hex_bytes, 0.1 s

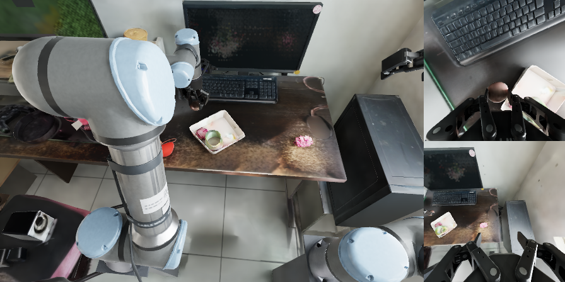R 441 375 430, 6 89 45, 99 -1 -12, 88. L -97 711 675, 0 100 0, 88 0 -48, 48. Camera 790, -3 83 56, 100 4 0

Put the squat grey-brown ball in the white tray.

8008008008008008000008658EC8057FE7FC990EB4
